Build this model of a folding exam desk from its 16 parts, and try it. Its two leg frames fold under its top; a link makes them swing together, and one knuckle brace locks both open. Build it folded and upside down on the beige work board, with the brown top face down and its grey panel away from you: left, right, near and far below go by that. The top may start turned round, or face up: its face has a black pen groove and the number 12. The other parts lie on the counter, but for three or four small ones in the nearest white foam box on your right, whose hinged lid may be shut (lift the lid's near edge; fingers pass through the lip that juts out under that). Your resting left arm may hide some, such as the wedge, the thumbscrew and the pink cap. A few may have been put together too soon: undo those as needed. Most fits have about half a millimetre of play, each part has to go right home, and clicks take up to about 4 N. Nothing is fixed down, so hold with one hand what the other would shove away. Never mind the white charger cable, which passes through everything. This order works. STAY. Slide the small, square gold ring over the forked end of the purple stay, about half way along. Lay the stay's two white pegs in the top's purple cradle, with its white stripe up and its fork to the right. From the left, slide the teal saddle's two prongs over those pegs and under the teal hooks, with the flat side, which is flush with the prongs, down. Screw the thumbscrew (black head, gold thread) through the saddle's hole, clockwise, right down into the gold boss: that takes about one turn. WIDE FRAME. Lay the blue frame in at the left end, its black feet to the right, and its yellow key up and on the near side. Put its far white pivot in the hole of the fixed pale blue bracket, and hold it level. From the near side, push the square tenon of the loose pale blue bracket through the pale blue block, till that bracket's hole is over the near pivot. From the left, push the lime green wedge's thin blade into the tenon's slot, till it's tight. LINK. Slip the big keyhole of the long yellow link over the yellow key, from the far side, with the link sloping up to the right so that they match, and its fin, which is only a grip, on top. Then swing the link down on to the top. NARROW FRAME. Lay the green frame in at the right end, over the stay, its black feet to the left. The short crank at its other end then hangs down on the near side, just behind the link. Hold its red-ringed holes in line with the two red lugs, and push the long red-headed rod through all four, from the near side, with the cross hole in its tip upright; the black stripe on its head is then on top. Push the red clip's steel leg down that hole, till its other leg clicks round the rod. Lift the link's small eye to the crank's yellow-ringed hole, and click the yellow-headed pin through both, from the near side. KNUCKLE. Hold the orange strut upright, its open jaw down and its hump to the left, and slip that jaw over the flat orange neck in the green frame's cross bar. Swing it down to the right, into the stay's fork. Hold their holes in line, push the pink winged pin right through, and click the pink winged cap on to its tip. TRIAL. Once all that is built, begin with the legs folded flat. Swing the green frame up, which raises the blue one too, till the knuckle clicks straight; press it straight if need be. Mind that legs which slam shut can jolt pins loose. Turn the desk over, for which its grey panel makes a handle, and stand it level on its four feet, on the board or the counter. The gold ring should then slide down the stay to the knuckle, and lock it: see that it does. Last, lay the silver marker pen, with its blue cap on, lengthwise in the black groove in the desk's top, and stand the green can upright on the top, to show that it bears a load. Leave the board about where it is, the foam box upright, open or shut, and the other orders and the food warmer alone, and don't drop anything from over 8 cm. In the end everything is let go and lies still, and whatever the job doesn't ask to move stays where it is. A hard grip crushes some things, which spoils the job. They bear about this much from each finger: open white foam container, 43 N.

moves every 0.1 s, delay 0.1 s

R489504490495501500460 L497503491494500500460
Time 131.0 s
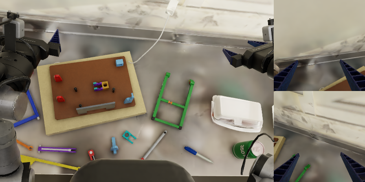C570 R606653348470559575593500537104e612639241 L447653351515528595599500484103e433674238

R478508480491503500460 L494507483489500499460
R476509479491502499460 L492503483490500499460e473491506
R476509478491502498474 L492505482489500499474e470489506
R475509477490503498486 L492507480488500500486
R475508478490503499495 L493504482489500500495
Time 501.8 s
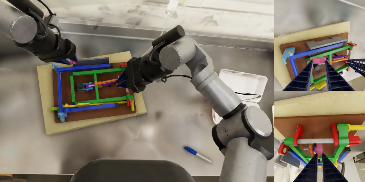C570 R508695322450587497512504401012e585632272 L475685337543589514589455508031e414628273

L537505498500500493490
L537506499500499493490
L538506499500499494490
L538505498500499494490
L535505497500500494490
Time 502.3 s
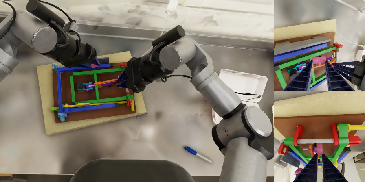C570 R508695322450587497512504401012e585632272 L492688336552584515584446510031e419633274

L521504498500500496490
L517504499500500497490
L518503499500499497490
L518503498500500497490
L514503499500500497490
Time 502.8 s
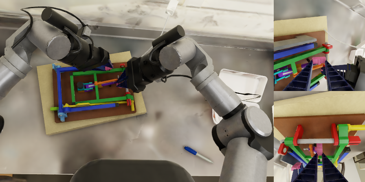C570 R508695322450587497512504401012e585632272 L502689335557580516580441510031e423636274

L512503499
L509502499499500498490
L509501499
L508501500
L509500500500500498490
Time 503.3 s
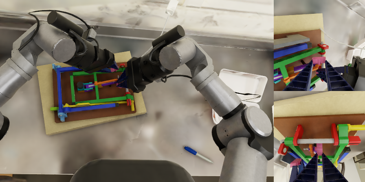C570 R508695322450587497512504401012e585632272 L507690335560579515578439511031e426637275

L508501500
L505501499
L503500500
hold
hold
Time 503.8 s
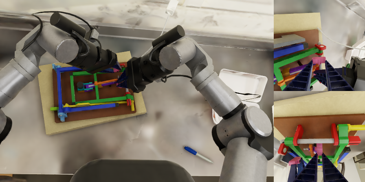C570 R508695322450587497512504401012e585632272 L509691335561578515577438511031e426638274

L501503499502499500490
L502506499503497500490
L500508497503497501490
L500505498503499501490
L500505498
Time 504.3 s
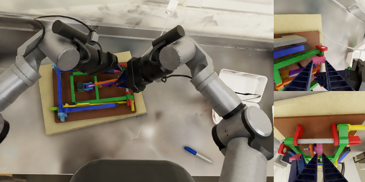C570 R508695322450587497512504401012e585632272 L509693335560578521577438511031e425640273

L500506499
L500508499
L500506500
L500506499
L501507500
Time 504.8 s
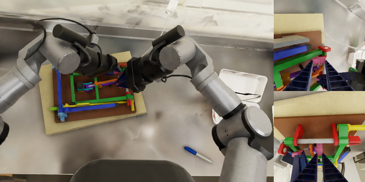C570 R508695322450587497512504401012e585632272 L509696335559578521577438511031e424641272

L501509499
L500506499
L500503499
hold
hold
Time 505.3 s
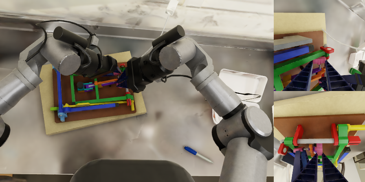C570 R508695322450587497512504401012e585632272 L509698334559578521577438511031e425642272

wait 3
L501500499501500501490
L502500499502501501490
L502499497
L500500497
hold
hold
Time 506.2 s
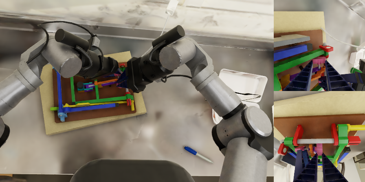C570 R508695322450587497512504401012e585632272 L510698333559577522578438509031e424642272

hold
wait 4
L499501500
L498501499
L498501499
L499501497
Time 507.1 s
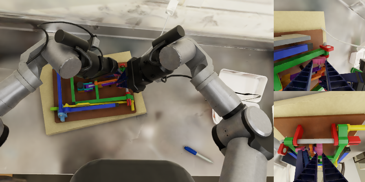C570 R508695322450587497512504401012e585632272 L509698333559577522578438509031e424642271

L499501496
L500501494
L500500500
L500500500500500500490
hold
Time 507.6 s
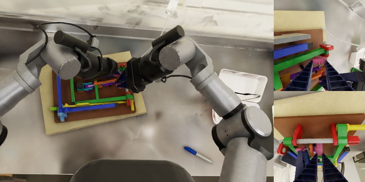C570 R508695322450586497512504401012e585632272 L509697333559577523578438509031e423642271

hold
hold
hold
L500500501
L499500503
L499500503
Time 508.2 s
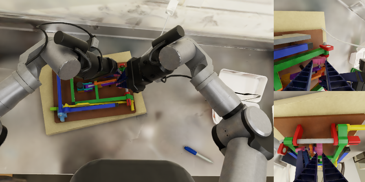C570 R508695322450587497512504401012e585632272 L509697333559577523578438509031e423642271

L499500502
L499501500498500500490
L499502498495500500490
L499502498496499500490
L499501499
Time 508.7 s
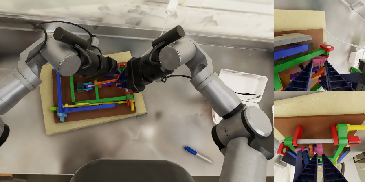C570 R508695322450587497512504401012e585632272 L509698333559578520577438512031e424642272

L499501499
L498501499
L498501499
L498502500
L498501501
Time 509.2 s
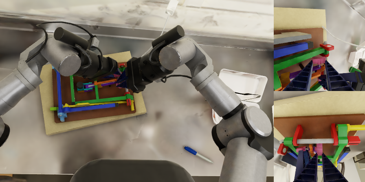C570 R508695322450587497512504401012e585632272 L509698333560578520577438512031e424642272

L498501501
L498501501
L498501501
L498501501
L498501501
L498502501
L497502501
L497502501
L497502500
L498502499
L498502497
L498502495
L499503493
L500500500500500500490
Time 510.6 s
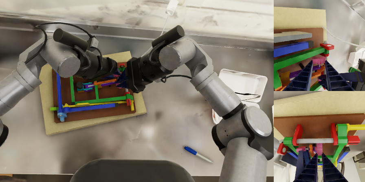C570 R508695321450586497513504401012e585632272 L509697332560578521577437513031e424642271

L500500500
hold
hold
hold
L500501497
L500501494
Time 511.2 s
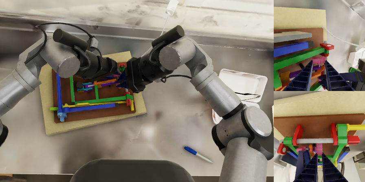C570 R508695321450586497512504401012e585632272 L509697332560578521577437513031e423642271

L500501495
R501501502 L500501496
R501501502 L501502496
R501501502 L501502496
R501501502 L501502496
R501501502 L501502496
R501501502 L501502496
R501501502 L501502496
R501501502 L501502494
R501501502 L501503492
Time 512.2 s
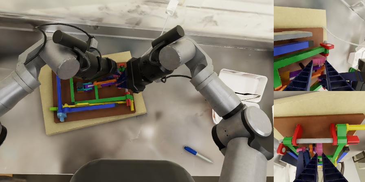C570 R508695321450586497513503401012e585632272 L509697332560577522577437513031e423643271

R501501502 L501503492
R501501503 L501502493
R501501503 L502502493
R502501503 L502502493
R502501503 L502503493
R502501503 L502503493
R502501503 L502502493
R502501503 L502502493
R502501503 L502502493
R502501503 L502503491
R502501503 L503504489
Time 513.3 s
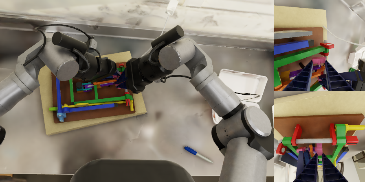C570 R507695321450586496513503401012e585632272 L508697331559577522577437513031e422643270

R502501504 L503503490
R502501504 L503503490
R502501505 L503503491
R502501505 L503503491
R502501505 L503503491
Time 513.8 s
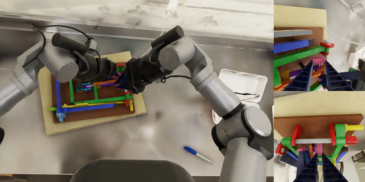C570 R507695320450586496513503401012e585632272 L508697331559577523577437513031e421643270

R502501505 L503503491
R502501505 L503503491
R502501505 L503503491
R502501505 L503503494499501500490
R502501505 L502502496
R502501505 L501501498500500500490
R502501505 L500500500
R502501504
R502501503
R502501503
R502501503
R502501503
R502501503
R502501503
R502501503
R502501503 L502501499
R502501503 L503501499
R502501502 L503501499
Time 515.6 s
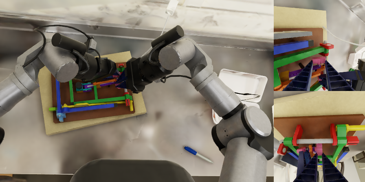C570 R508695321450586497513504401012e585632272 L508697332559577523577437513031e422643270

R502501502 L502501498
R502501502 L502501498
R501500502 L502501498
R501500501 L502501498
R501500501 L502501498
R501501501 L502501498
R501501501 L502501498
R501500501 L503500498
L504500498
L505500497
L505500496
L505500495
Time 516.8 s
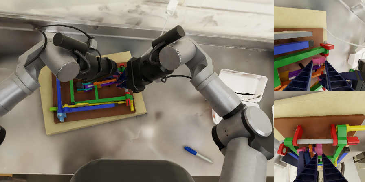C570 R508695321450587497512504401012e585632272 L509697332559577524577437514031e422643270

L505500494
L505500494
L505500494
L505500494
L500500500500500500490
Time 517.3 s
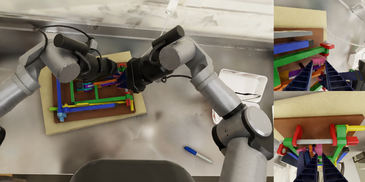C570 R508695321450587497512503401012e585632272 L509697332559577524577438514031e422643270

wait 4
L502500499
L502500499
L503500499
L504501500
L504501499
L503500499
L502500499
L503500498
L503500498
L502500498
L502500498
L503500498
L503500498
L502500498
L502499498
L502498497
L502498497
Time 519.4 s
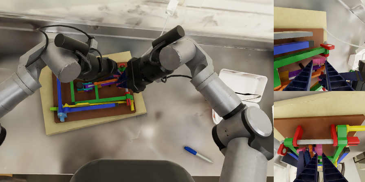C570 R508695322450587497512504401012e585632272 L509697332558578525577438514031e422643270

L503499496
L504499496
L504499495
L504499494
L505500494
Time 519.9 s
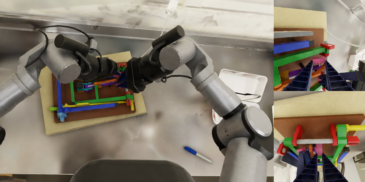C570 R508695321450587497512504401012e585632272 L509697332558578525577438514031e422643270

L505500494
L505500494
L505500494
L505500494
L505500494
L505500494
L505500494
L505500494
R500500502500500503490 L504500496
R501500502499500506490 L503500498
R501500502498500509490 L502500500
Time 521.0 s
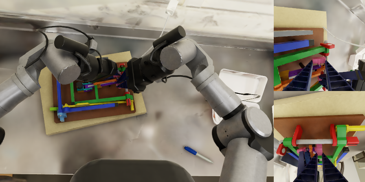C570 R508695321447584496513504401013e585634271 L509697332558577525577438514031e422643270

R501500501498500511490 L501500501
R501500501498501512490
R501500500497501512490
R501500500497500511490
R501500500497500511490
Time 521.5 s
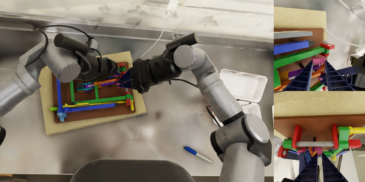C570 R509695322429570494513504401012e586639268 L509697332558577524577438514031e422643270

R501500500497501509490
R500500500498501507490
R500500500499500504490
hold
hold
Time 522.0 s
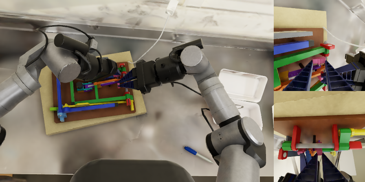C570 R509695322424564493512503401013e585641267 L509698332558577524577438514031e422643270

hold
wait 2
L501499499500503500490
L502499499500506500490
L502499498500504500490
L503500497
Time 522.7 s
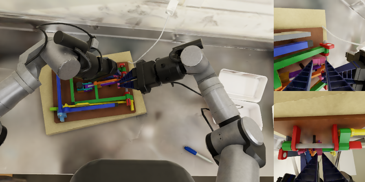C570 R509695322424564493512502401013e585642267 L509698332559578521578438510031e423643271

L503500496
L503500496
L502499497
L502499497
L502499498
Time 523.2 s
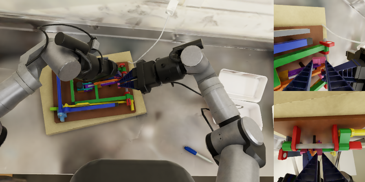C570 R509695322424564493512502401013e585641267 L509698331559578521578438510031e423643271

L502499498
L502499498
L502499498
L502499498
L502499499
L502499499
L502499499
R500500500500500500514 L501500499500500499514
R500500500500500500507 L501500499500500500510
L500500499500500500508
L502498499
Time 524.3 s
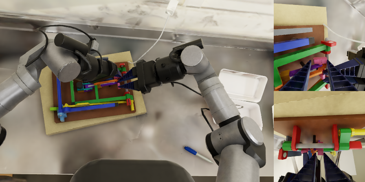C570 R509695322423564493512502401019e586640268 L509698330559578521578439510039e421642270

R508493501500500499500 L494487496
R517485503500500498500 L486476493
R512489505501499490500 L484471495495494500500
R501499504502498483500 L486472499491488500500
R494501503503496481500 L489471502491487500500
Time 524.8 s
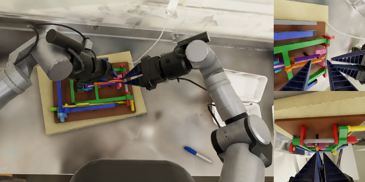C570 R513691325435576494512502401018e584634271 L503688327556581518577441525039e417638271

R497502503502497481500 L489473502490486500500
R496501502501497481500 L490473502491486500500
R496502503501497481500 L489473502491486500500
R498502501501498489500 L489473501491485500500
R501503498500499496500 L489473502491485501500
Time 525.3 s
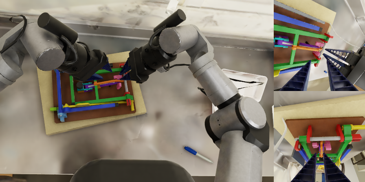C570 R510690328456590495515501401018e578627276 L497678325551585516568450553039e416631273

R504505497 L490473501491486501500
R503503497 L489473502492485501500
R503503497 L488473502492484501500
R503503497 L489473501492485501500
R502503498 L489473502492485501500
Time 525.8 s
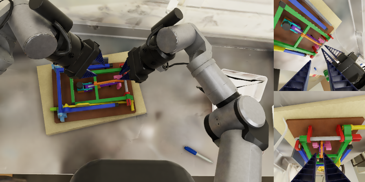C570 R511691327458590494516501401018e577626277 L491665324543590511550466580039e415623275

R501502499 L489473502492484501500
L489473502493484502500
L489473501493484502500
L488474501493483502500
L487475501494483502500
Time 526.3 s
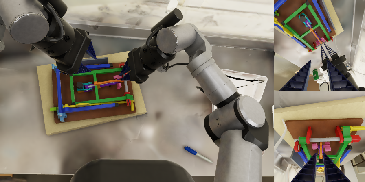C570 R511691327458590494516500401018e577626277 L485653322535593508525483595039e415614276

L484479499494484502500e491474496
L480482498494484502500e488474493
L477490499495484503500
L482495498496487502500
L485497498496490501500
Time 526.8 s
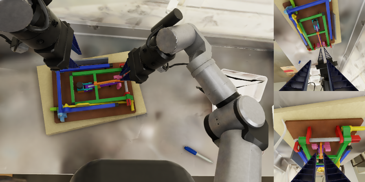C570 R511691327458590494516500401018e577626277 L477648320529595506501493600039e412606274

L491497500498494500500e493487494
L493498501499495500500e492485493
L491498501500494501500
L492498500499494501500
L493497501499495501500
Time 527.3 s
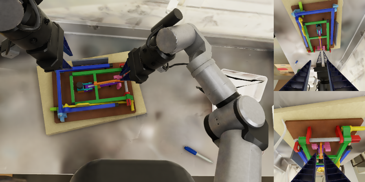C570 R511691327458590494516500401018e577626277 L472648319527596504490499600039e409601272

L493497501499495501500
L493497501499495500500e495489494
L494498501500496500500e495488494
L495498503501497501500
L500498502
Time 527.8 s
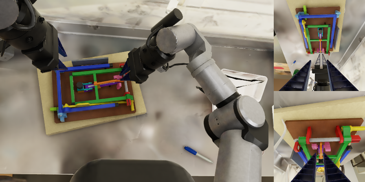C570 R511691327458590494516500401018e577626277 L469648318525597503484501599039e407599270

L501497502
L501497502
L501498502
L501498502
L500498502
L500498502
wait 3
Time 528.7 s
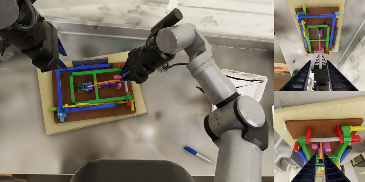C570 R511691327458590494516500401018e577626277 L470647319525597504484500599039e407599270

hold
R500500500500500500540
R500500500500500500540
R500500500500500500527
R500500500500500500508
hold
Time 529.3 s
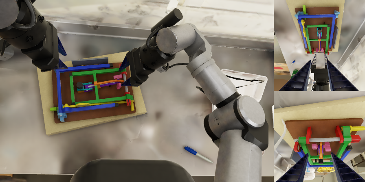C570 R511691327458590494516500401058e577627277 L469647319525597504484500599039e407599270

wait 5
R499506498
R498510496
R497509496
R496506498
R496506499
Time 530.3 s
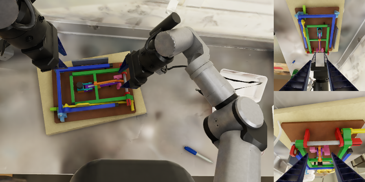C570 R510695326458591494516500401058e577628276 L469647319525597504484500599039e407599270

R497507499
R497507500
R497507500
R497506500
R498504500
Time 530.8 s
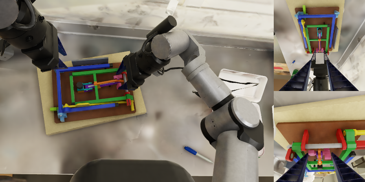C570 R509698326458591493516500401058e576630276 L469647319525597504484500599039e407599270

R499502500
hold
hold
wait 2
R500500501500500500460
R500500500500500500460
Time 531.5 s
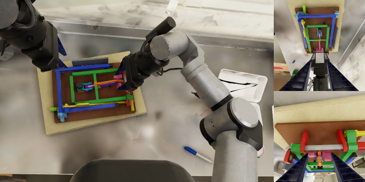C570 R509699326458590494516500401049e576630276 L469647319525597504484500599039e407599270

R500499500500500500460
R500499500500500500460
R500499500500500500460
hold
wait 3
R500500500499500500514 L511494503
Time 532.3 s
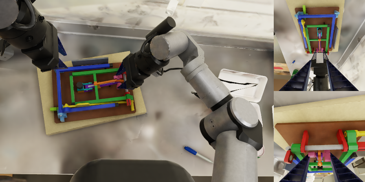C570 R509699326458591493516500401049e575630276 L470647319525597504484500599039e410598272

R500499500499500500510 L521488505
R500500500500500500508 L526486506
L525486507
R506488501 L515492504
R512475503 L504498501e501490498
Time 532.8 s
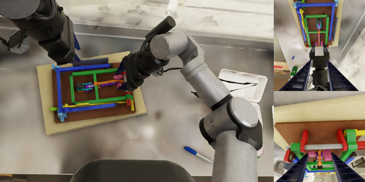C570 R510696326458591493516499401058e577628276 L481641321526597504484500599039e416595275

R508473504506494500500 L498501499e496491495
R502480502511488498500 L497500500
R498485499512485497500
R496486498512485497500
R493491496511486496500
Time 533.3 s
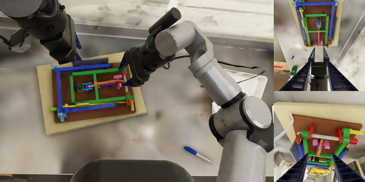C570 R511687326462593500534514407058e580624277 L480641322525597505484500599039e417593275

R490494494511485496500
R488497493511485496500 Le497493496
R488499493511485496500 Le497492496
R488500493511485495500 L498500501
R488500492511485495500
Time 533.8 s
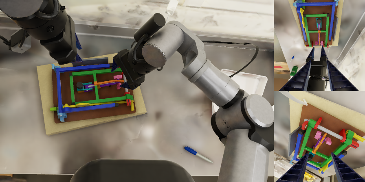C570 R506686324469595510558527423058e579622277 L480641321525597504484500599039e416592274

R487500491510485495500
R487500492510485495500
R486499492510484494500
R487499492510485494500
R488500492509485493500
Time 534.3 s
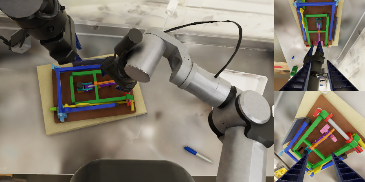C570 R500685320475595520579532447058e575620279 L480641321525597504484500599039e416591274

R488501492509485493500e486501503 Le498494497
R487500492509485492500e485501503 Le498494497
R487499491509485492500
R487499493509485492500
R488500493508485492500
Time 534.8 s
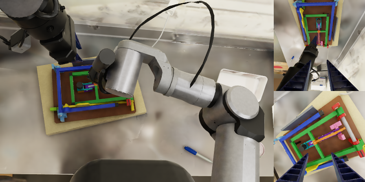C570 R494685317483594529594525475058e568619281 L480641321525597504484500599039e416590273

R489503493508485491500
R490505493508485491500
R493508495507487491500
R497508498506489492500
R499508499505491494500
